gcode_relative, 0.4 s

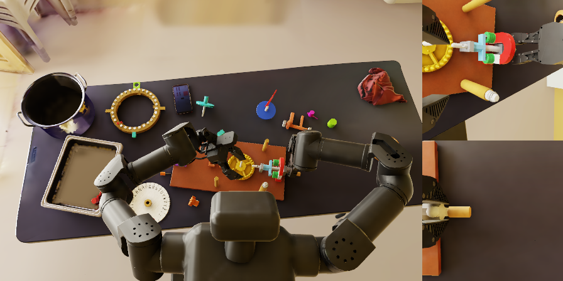R 360 -260 52, -7 0 -100, -99 14 7, 24. L 346 -44 128, -20 -65 -73, -98 17 12, 75. Camera -47 52 1351, 39 2 -92, 1 -100 -2

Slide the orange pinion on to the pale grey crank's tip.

T1 G91 G1 X-0.1 Y-2.3 Z-0.8 A2.1 B20.5 C0.0 S0.0
T2 G91 G1 X-35.6 Y93.4 Z17.7 A14.4 B1.0 C-3.9 S75.9
